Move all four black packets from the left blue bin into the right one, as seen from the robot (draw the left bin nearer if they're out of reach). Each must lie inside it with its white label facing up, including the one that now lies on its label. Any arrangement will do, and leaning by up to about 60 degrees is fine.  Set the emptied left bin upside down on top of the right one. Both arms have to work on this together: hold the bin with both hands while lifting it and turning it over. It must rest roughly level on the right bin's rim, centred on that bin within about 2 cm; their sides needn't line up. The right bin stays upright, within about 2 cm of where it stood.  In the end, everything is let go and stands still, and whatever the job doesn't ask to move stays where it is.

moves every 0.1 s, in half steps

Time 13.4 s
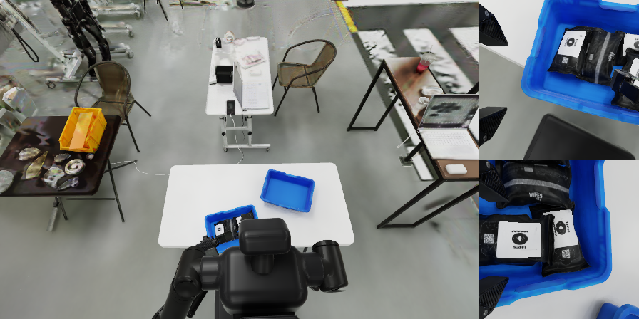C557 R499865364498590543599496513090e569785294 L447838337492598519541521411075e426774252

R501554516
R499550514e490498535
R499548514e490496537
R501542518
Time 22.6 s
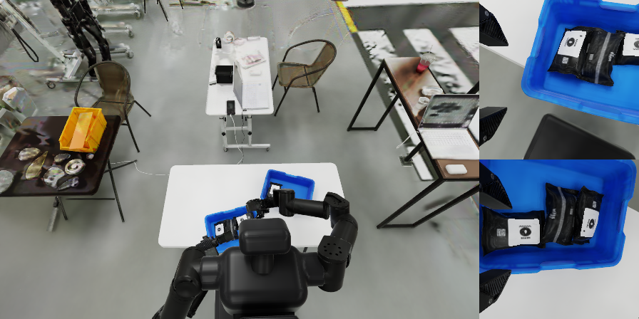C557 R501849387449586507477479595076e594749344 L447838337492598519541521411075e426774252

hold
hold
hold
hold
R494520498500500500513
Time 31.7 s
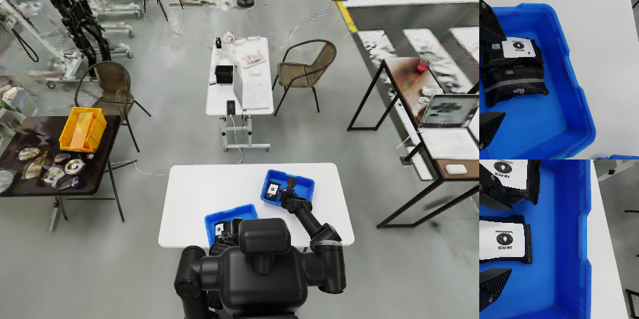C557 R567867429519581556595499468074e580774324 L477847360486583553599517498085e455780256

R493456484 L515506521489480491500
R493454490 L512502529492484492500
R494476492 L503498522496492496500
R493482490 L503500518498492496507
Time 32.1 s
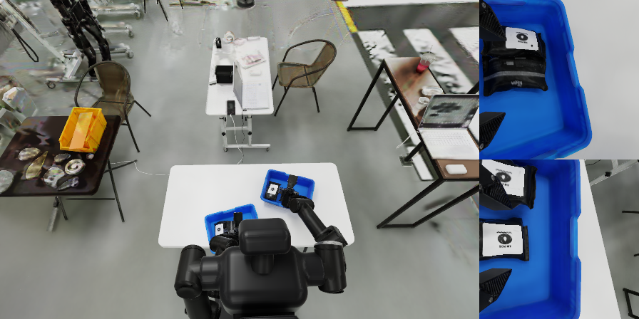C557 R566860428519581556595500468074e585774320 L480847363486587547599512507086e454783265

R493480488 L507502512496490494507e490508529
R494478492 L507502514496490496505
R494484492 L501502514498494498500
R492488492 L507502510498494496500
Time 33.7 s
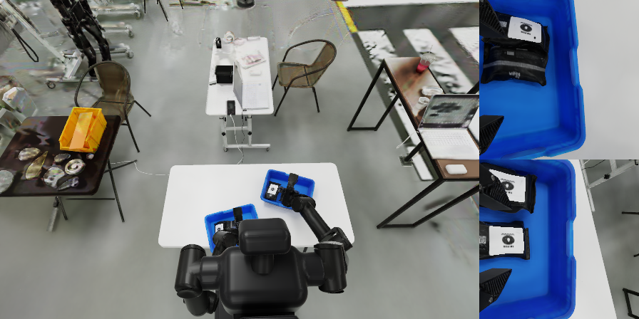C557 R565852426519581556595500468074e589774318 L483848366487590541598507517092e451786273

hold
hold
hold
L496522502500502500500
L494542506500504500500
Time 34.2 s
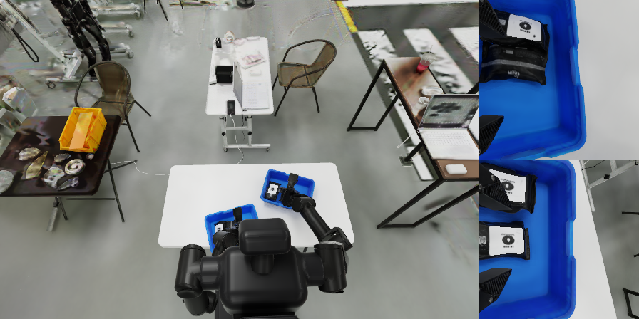C557 R565852426519581556595500468074e589774318 L483851367487590541598506517092e450786274

L488552507498506502500
L490550509e450502531
L491550513e448500535
L485552515500506504500
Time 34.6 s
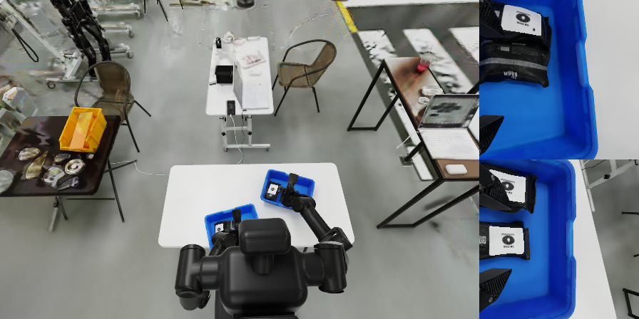C557 R565852426519581556595500468074e589774318 L481862368488591540599507514092e442786279

L493550514
L495550514
L499550514e486500531
L501548514e486500535
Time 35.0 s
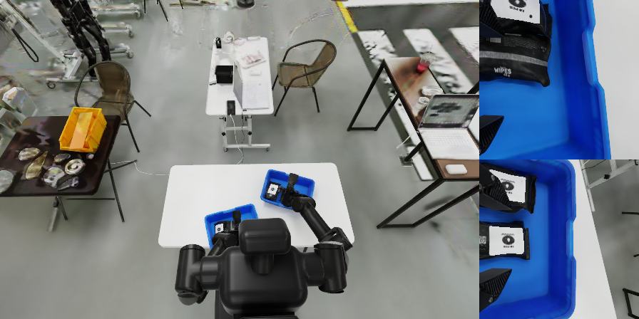C557 R565852426519581556595500468074e589774318 L481872371489591540599506514092e441786284

L495538514
L497530512
L519516509
L538506506e513500525
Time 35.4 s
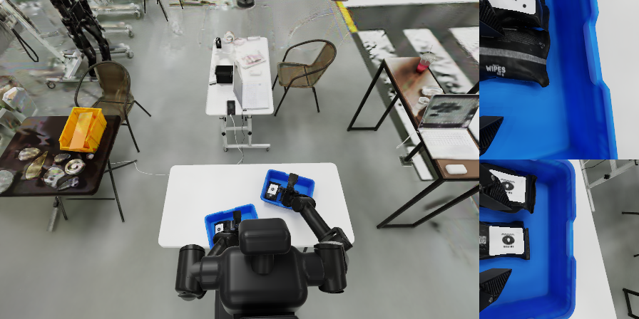C557 R565852426519581556595500468074e589774318 L482877373487590541599508514093e441786288

L554500505e516500527
L552500507
L517484489
L484468469
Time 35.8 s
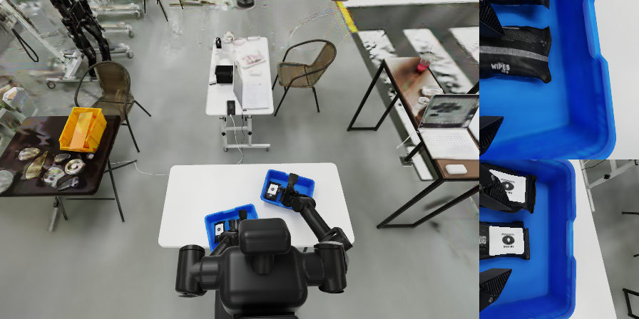C557 R565852426519581556595500468074e589774318 L488875372488591541599507513093e443786291

L466490468e449494479
L473516475500500498500e457494490
L485528489502502496500
L496532494
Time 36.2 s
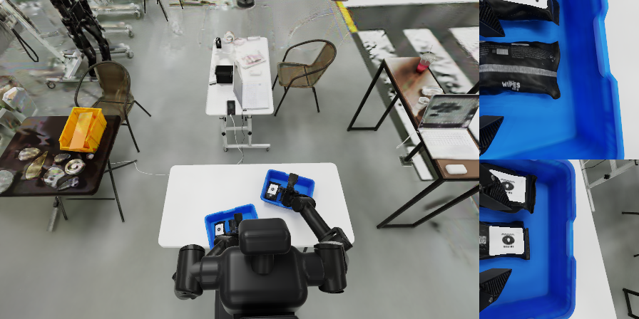C557 R565852426519581556595500468074e589774318 L484877369490590542599504513093e436785288

L500522492500500498460
L502506496500500498460
L502500498500500498460
L502500498500500498460
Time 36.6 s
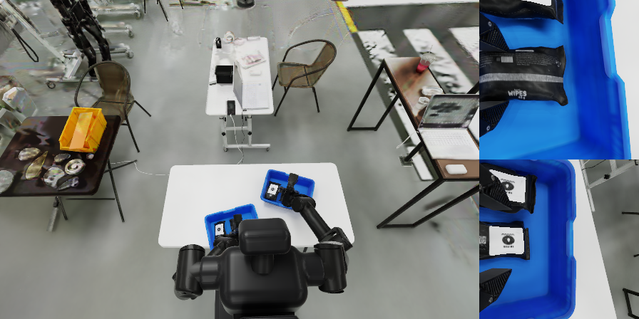C557 R565852426519581556595500468074e589774318 L484879369491590542599503513060e436785288

L502502496498500500460
L502502496498500500460
L502502498500500500460
L500472498
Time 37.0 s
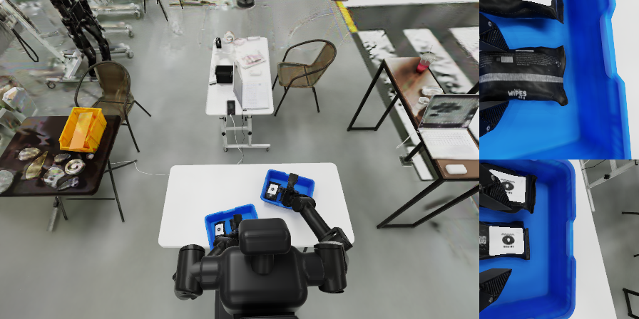C557 R565852426519581556595500468074e589774318 L484878368491591541599504513060e436785288

L500440498
L500406506e468492498
L500390506e470492500
L499384510
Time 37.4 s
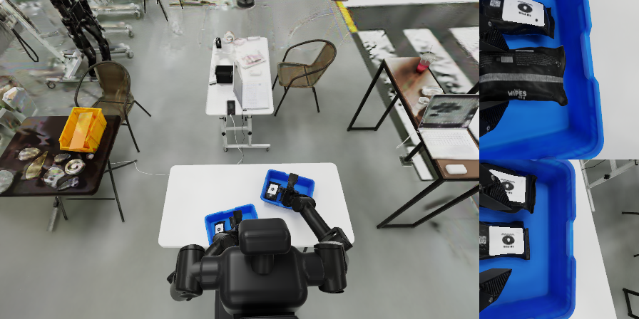C557 R565852426519581556595500468074e589774318 L484860367491591540599504513060e431784286

L499384510
L498430508
L500476508
hold
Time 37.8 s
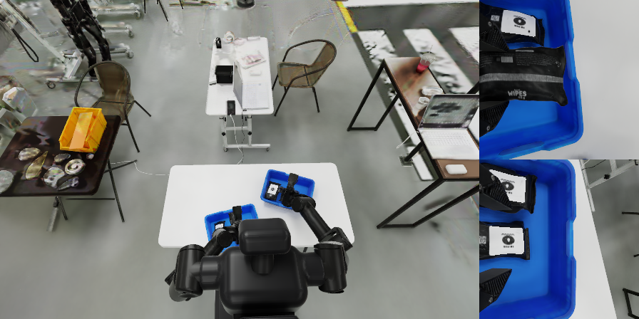C557 R565852426519581556595500468074e590774318 L484848368491591542599503513059e429784286

hold
L498496502
L498496502
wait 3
R483490487503494514500 L506490506501502486490
R467480474504490528500 L511482509504504472490
R468478466502488530500 L505478512506504470490
R466478464502488530500 L504480506504504470490
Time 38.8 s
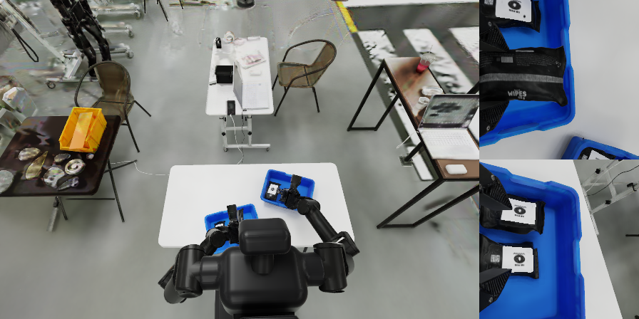C557 R558848421498581558595519476074e595773312 L487844370511589544598483510059e423782284

R468478466502488530505 L506480508504504468490
R468480464502488532505 L504480508506504470490
R468478464502490532505 L502480508506504470490
R468480464502490530500 L506480506504506468490
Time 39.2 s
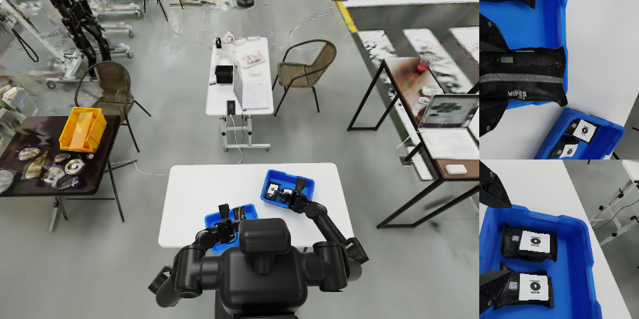C557 R549842415474577559589542485079e602772305 L490839372534581547591459505059e415778280

R466480464502488530500 L504482508504504470490
R468480464502488530500 L503482510504504470490
R468478466502488530500 L504484508504504470490
R466480464502488530500 L503484510504504470490
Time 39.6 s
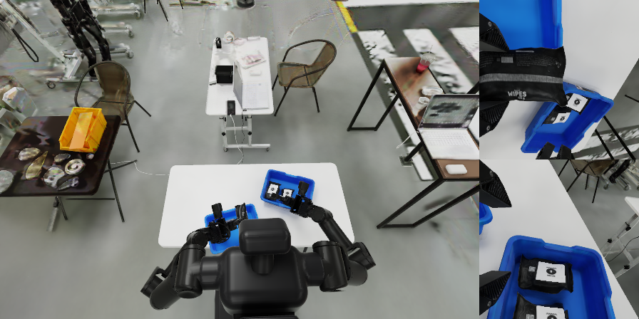C557 R541837408452567557578562494079e606770300 L493834374554569548579439499059e410774279

R466478466502488530505 L506484506502504468490
R466480464502488532505 L505482510504504470490
R468480466502490532505 L505482510504504470490
R470484464500490530500 L505482510504504470490
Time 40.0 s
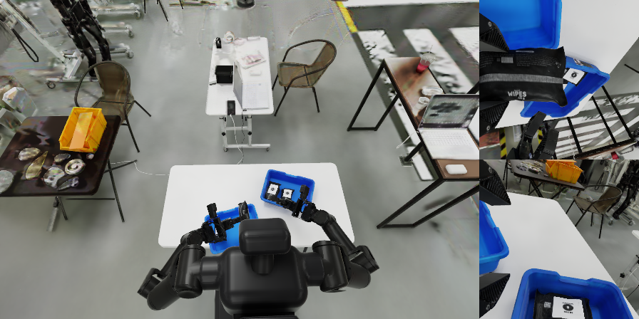C557 R532831401432551553561579502084e608769297 L495829376571552548562422493059e408773278

R468482466502488530500 L505482512504504470490
R468482468502488530500 L507480514504504468490
R466484464500488530500 L507480516504504468490
R464482464500490530500 L509480514504504468490
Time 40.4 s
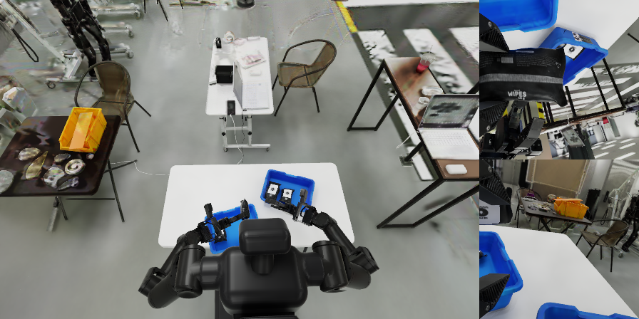C557 R525825395418533547541591508085e607770296 L497825378583531547541409489059e408774280

R462482466500490530505 L511478513504504468490
R462482464502488532505 L513478513504504468490
R479492479501492518500 L509488510503502482490
R481494485499494514500 L506492508503502484490
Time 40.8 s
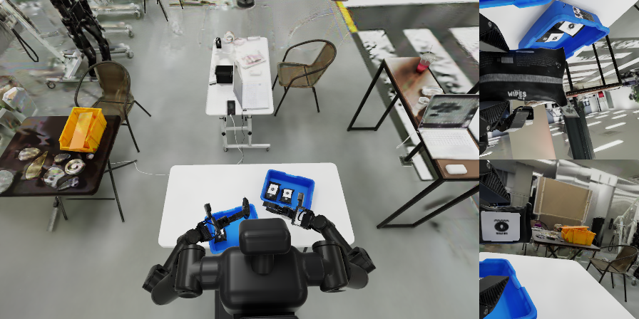C557 R519821389410516541523597512089e605771296 L498821379588514545523404485059e411775284

R477484483501494520500 L508484508505502480490
R475488479501492520500 L509488510503502482490
R485496487501496510500 L506492506501502488490
R490496493500498508500 L504494506501502490490
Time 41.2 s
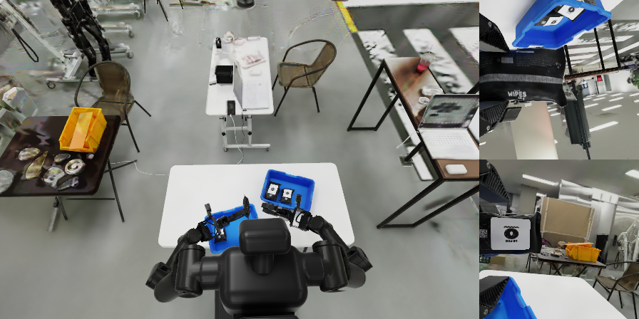C557 R515818386407506538511598514089e603773298 L499819380590503544512402483059e413777287

R487494491501496510500 L506492504501502490490
R487498489499496510500 L506492506501502490490
R489494491498496508500 L506492504501502490490
R489496491500496508500 L506494504502502492490
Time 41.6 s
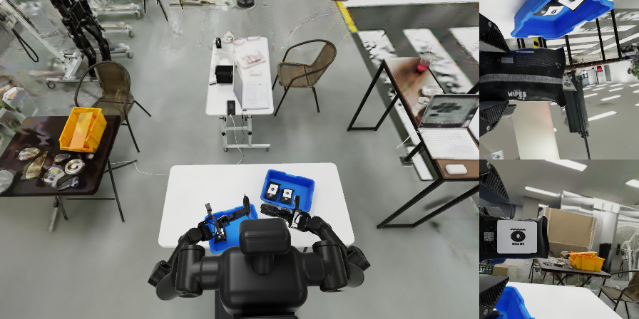C557 R513817384406499535504599514089e602773298 L500817381590497543505402482059e414778289

R490494493501496510500 L506492504502502492490
R490496493500498508500 L504492504501500490490
R494498494 L504496504
R496502496
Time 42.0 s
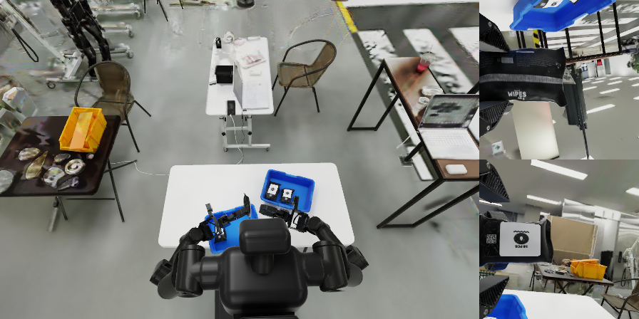C557 R512816383406495534500599515089e600774299 L501816381590492542500402481059e415778290

R498502498
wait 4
R478502505496500500500
R457502512492500500500
R447496517494500502500
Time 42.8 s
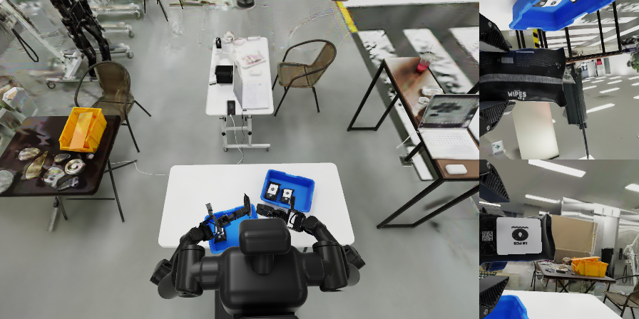C557 R506816384406496534500599511089e598775300 L501816382590492542500402481059e416778290

R451494521496500500500
R471496514
R475494511
R473500512
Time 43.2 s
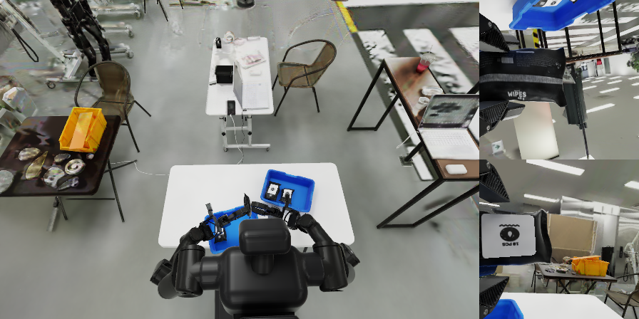C557 R499816387406497534500600509089e593777303 L501816382590492542500402481059e416778290

R468498510
R482500507
R488500507
R488500509
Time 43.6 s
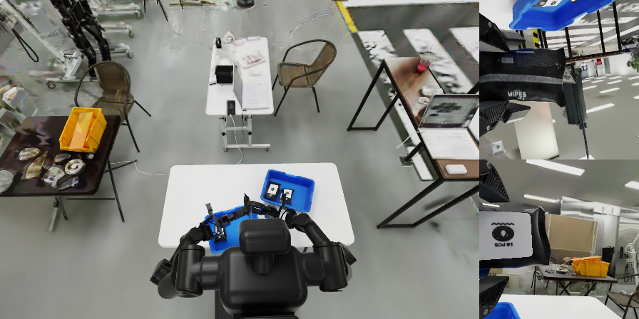C557 R495816388406497534500600509089e591778304 L501816382590492542500402481059e416778290

R484498507
R484500507
R486500507
R486500507
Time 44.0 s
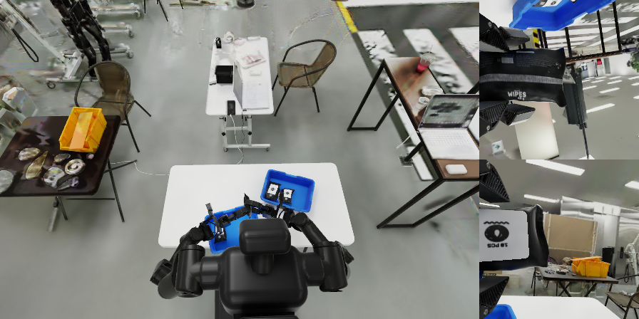C557 R492816389406497534500600510089e589779305 L501816382590492542500402481059e416778290

R490500505
R496500502500500500460
R500500502500500500460
R500500502500500500460
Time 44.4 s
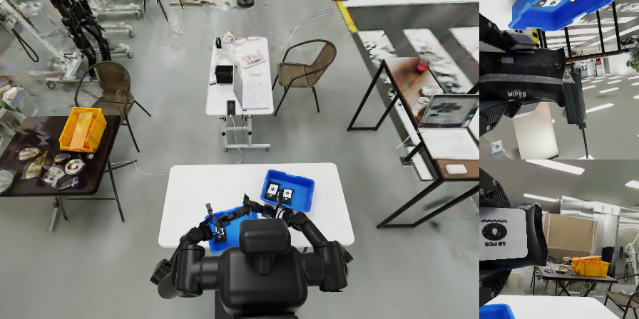C557 R492816390406497534500600510066e588779306 L501816382590491543500402481059e416778290

R498498500500500500460
R498498500500500502460
R498498500500500502460
hold
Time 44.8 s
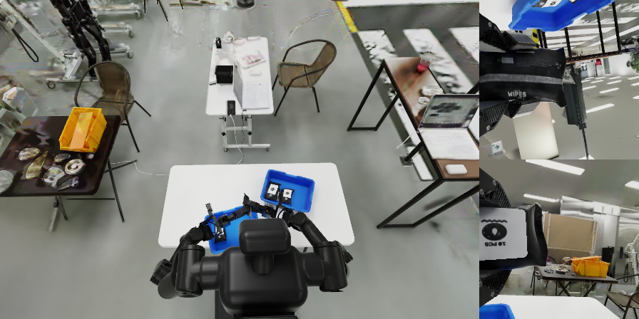C557 R492816390406497534500600510066e588779306 L501816382590492543500402481059e416778290

hold
hold
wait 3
L500500498500502500530
L500500498500502500530
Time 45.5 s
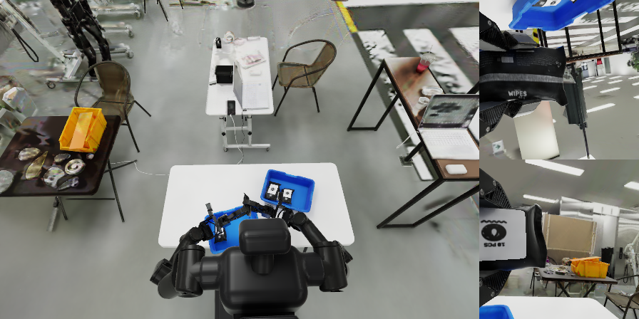C557 R491815390406496534499600510062e588779306 L501816381590492542500402481069e416778290

L500502500500500500526
R504504500500500498460 L496502504500498502511
R504504502500500498460 L496502502
R504502502500500498460
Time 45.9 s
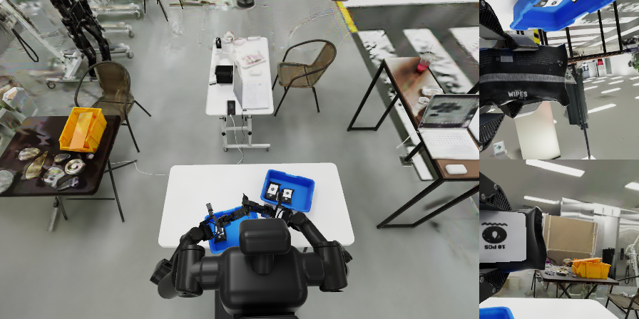C557 R491815390406496534499600509059e588779306 L501816381590492542500402481088e415778290

R504502502
hold
L477502491
L457504480
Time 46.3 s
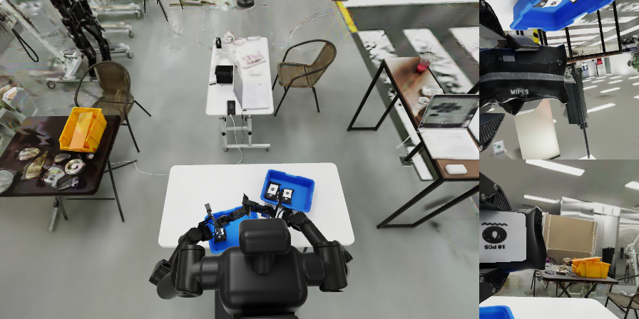C557 R491815390406496534500600510059e588779306 L498816380590492542500402481088e414777289

L447508475
L449508475
R522508507499502488490 L451508475498500504500
R545516516497506476490 L450510473498500506500
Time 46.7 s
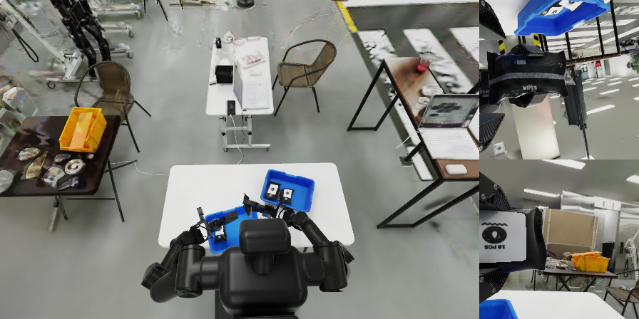C557 R494817391406503535506599509059e590778305 L488817376590493542502402481088e408774285

R557516521497508474490 L454516472499498518500
R553514515497506476490 L459524474498494530500
R553516515497506474490 L469524476498494534500
R555516517499508474490 L477526477498494536500
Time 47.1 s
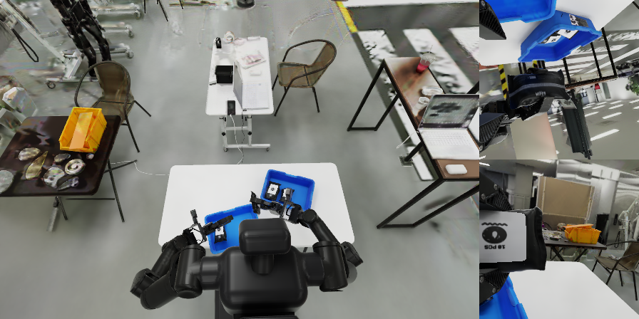C557 R505821395411522539526596505059e597775303 L480822372588513546523404483088e401768278

R553514517499508474490 L483522479498494536500
R553516517497508474490 L485522479498496534500
R553514519497506476490 L485522479498496534500
R553514519497506476490 L485520483498494536500
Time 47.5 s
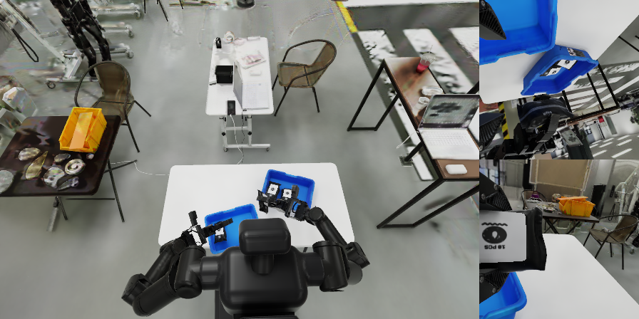C557 R515825398418538542542591501059e602773302 L477826370580533550546412485088e397763272

R553514519499508474490 L487520481498494536500
R553512519499508474490 L487520481498494534500
R553514517497506474490 L487520483498494534500
R553514519497506474490 L487518485498496534500
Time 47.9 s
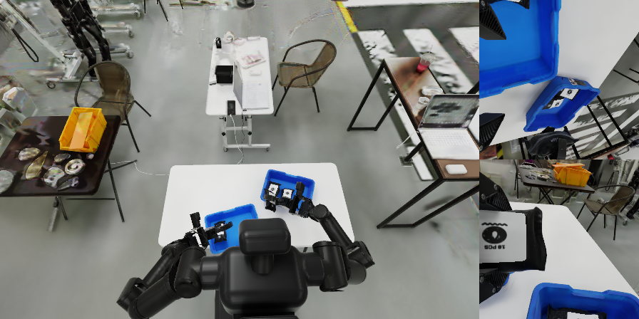C557 R528829402431556545561579496059e606770302 L472832367563556553571430490088e395759267

R551510521499506474490 L487518485498496534500
R551510521499508476490 L487518485498494534500e509504485
R551512521497508476490 L491518482498494534495
R551514521497506474490 L491516484498494534495
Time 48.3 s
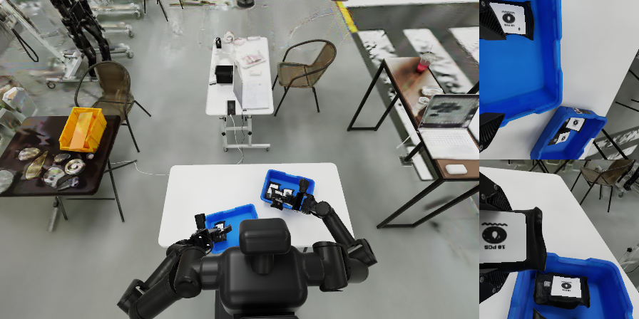C557 R538832405444568547573567491059e607768303 L468836365546570554586449494087e396759265

R551512521499506474490 L493516486498496532500
R551514519499506474490 L493516488500496532500
R549514519497506474490 L491516490500494534500
R549514521497508474490 L493516488498494532500
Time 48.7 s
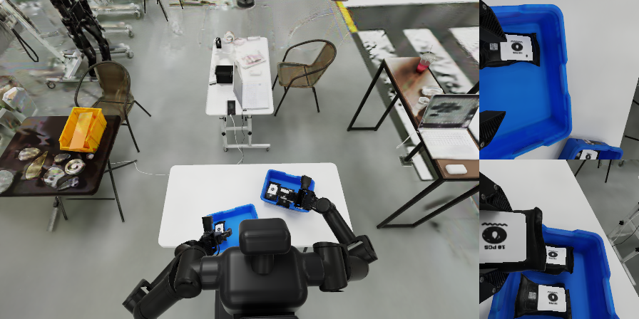C557 R549835409460579548585551486059e608767306 L464841362522581555596474500083e400763265

R551516521497508474490 L496514492500494532500
R549516519497506474490 L494514492500494534500
R549516519497506474490 L497514490498496532500
R549516519497506476490 L496516494500496532500
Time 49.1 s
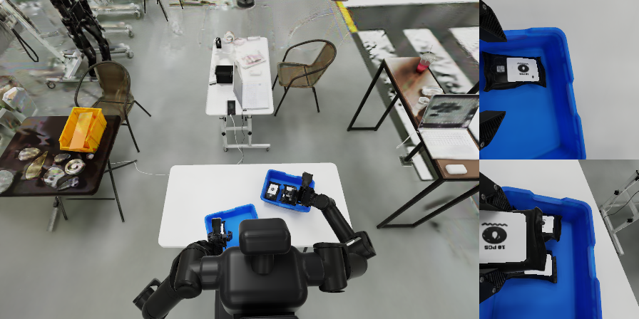C557 R562839414482586547593531479059e607766311 L460845359495584554600503505083e407770267

R549516517497506476490 L492518494500494534500
R551516519497508474490 L493520490498494532500
R547516519497508474490 L502510496499496516500
R547516519497506474490 L508502502
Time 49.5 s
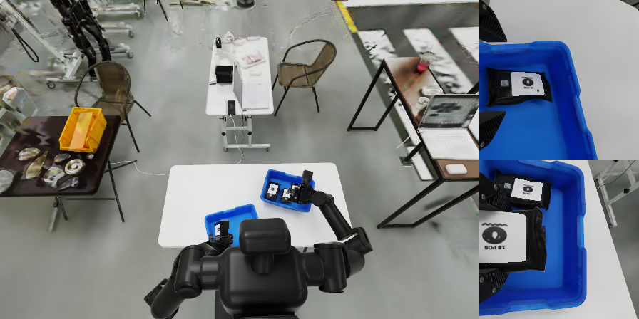C557 R574843417502589545596511474059e605766315 L458848357479582553598520508083e414775268

R545520520497506476490
R545524520497506476490
R537536516497506480490
R531542516497504484490
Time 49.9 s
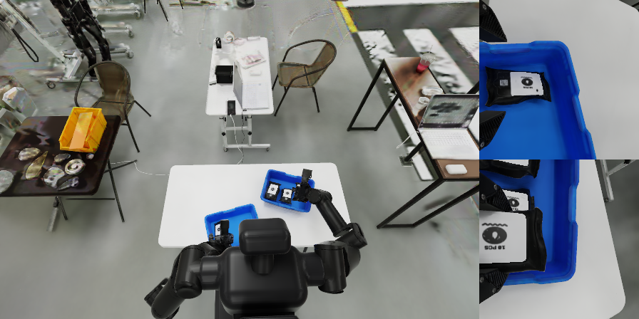C557 R584848421519588543595495470059e601766320 L459848357479582553598520508083e415775268

R519552511497502490490
R511554509
R504560504
R502560504
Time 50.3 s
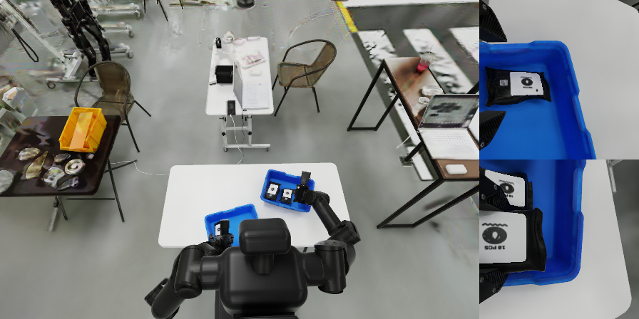C557 R586858423521588543595492469059e597767324 L459848357479582553598520508083e415775268

R500560504 Le510502491
R500560504 Le510502491
R500552504
R500544504
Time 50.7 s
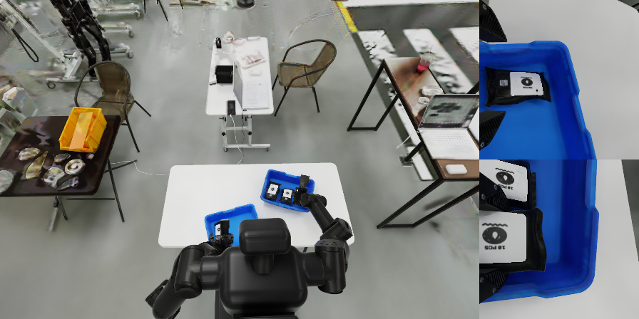C557 R587871424521588543595492469059e589768328 L459848358478582553598520508083e416776268

R500536504
R500534504
R498520502500500498518
R498506500500500498518
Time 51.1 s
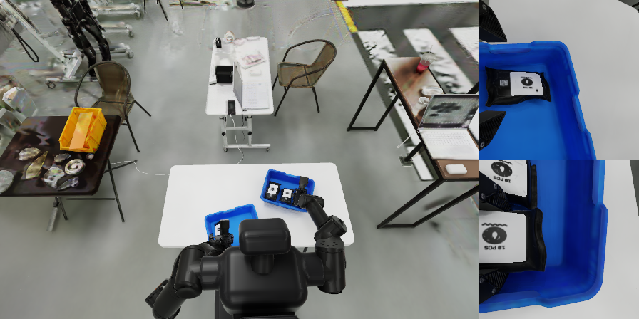C557 R587876425522588543595492469065e584768331 L459848357478582553598520508083e416776267

R498502500500500500515
R498502500498500500506
hold
hold
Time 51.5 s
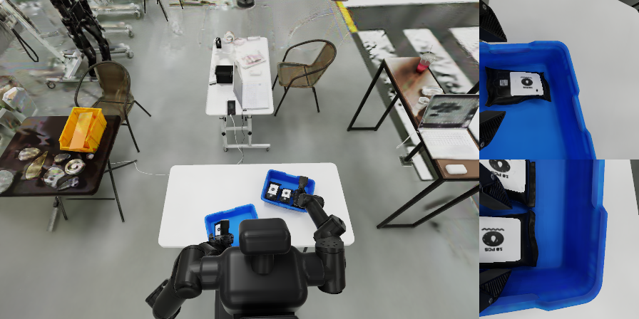C557 R587876425522588542595491469075e584768332 L459848357478582553598520508083e416776267

hold
hold
R498472494
R495442490
R498430494
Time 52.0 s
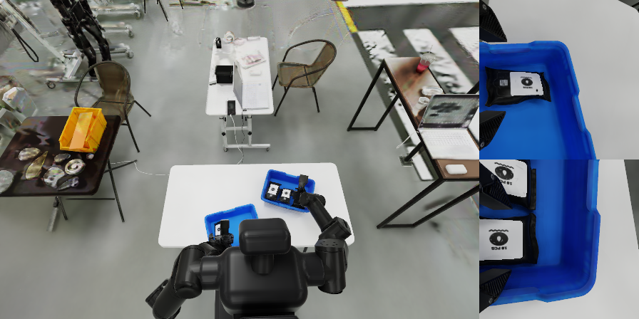C557 R586868423522588541595491469075e589768328 L459848357478582553598520508083e416776267

R500452496
R498460496
R498462494
R500464496
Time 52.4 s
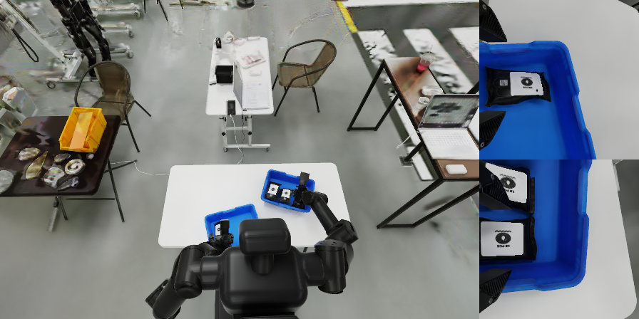C557 R585860422522588542595491469075e595767325 L459848357478582553598520508083e416776267

R502472498
R502476498
R500480498
R500484498
